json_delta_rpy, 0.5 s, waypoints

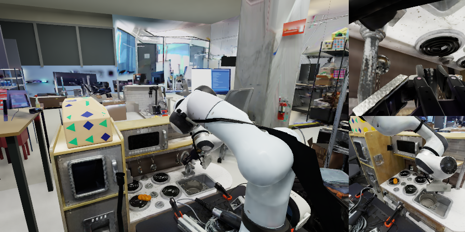R 712 -92 126, 57 44 -70, -61 79 0, 20. Camera -315 433 769, 88 -40 -26, -41 -91 0

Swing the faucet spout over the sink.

{"arm": {"position": {"x": -22.2, "y": -20.6, "z": 2.4}, "rotation": {"roll": 0.8, "pitch": -1.5, "yaw": 26.6}, "grip": 0.00}}
